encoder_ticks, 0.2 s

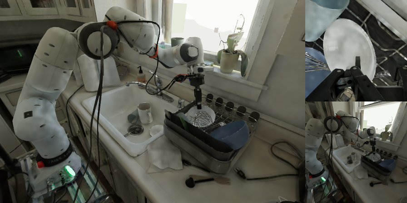R joints -13 34 -5 -82 -25 109 50, 627 -297 126, -22 -40 -89, 78 47 -41, 44. Camera 4 -594 575, 58 61 -54, 72 -69 0
1904,2432,1991,1111,1762,3285,2612,44

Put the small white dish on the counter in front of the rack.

1898,2418,1992,1080,1763,3322,2616,3
